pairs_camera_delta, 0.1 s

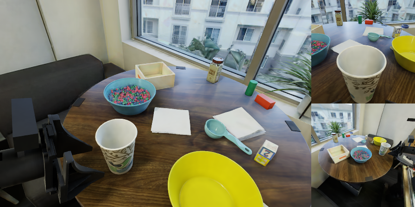R -136 126 372, 79 -8 61, 56 52 -64, 74. Camera 392, 5 -79 -61

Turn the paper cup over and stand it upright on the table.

position x=-20 y=-18 z=-26 rotation rx=-3.2 ry=-4.2 rz=+3.6 grip=+1
